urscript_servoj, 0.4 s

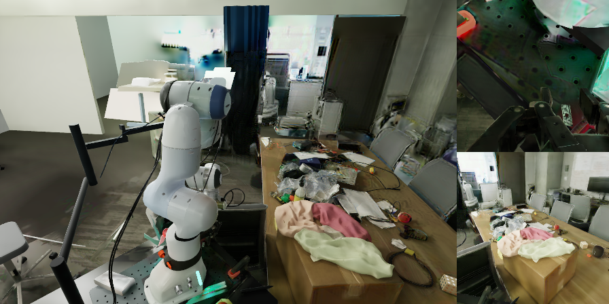R joints 23 11 14 -162 -9 130 0, 133 92 304, -50 -46 -74, -72 69 5, 37. Camera -234 -537 1097, 56 70 -44, 78 -62 0
servoj([0.4062, 0.1842, 0.2389, -2.8196, -0.1651, 2.2704, -0.0030])
rq_move(148)

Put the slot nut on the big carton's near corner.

servoj([0.4027, 0.1950, 0.2391, -2.8140, -0.1669, 2.2723, -0.0023])
rq_move(150)
